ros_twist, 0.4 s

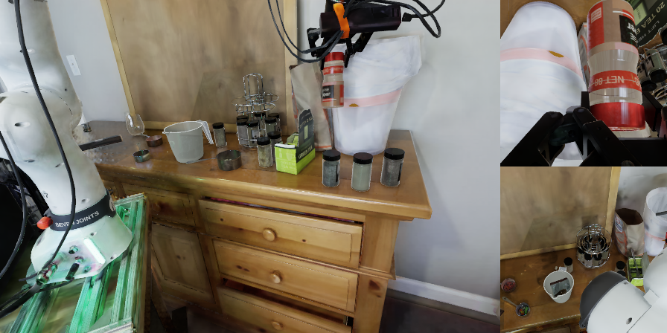R 647 -4 295, 22 54 -81, -92 39 1, 52. Camera 238 -591 373, 24 86 -44, 94 -32 -11

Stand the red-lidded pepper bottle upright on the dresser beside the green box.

twist: {linear: {x: 0.039, y: -0.050, z: -0.130}, angular: {x: 0.24, y: -0.13, z: -0.24}}
gripper: {position: 0.012}
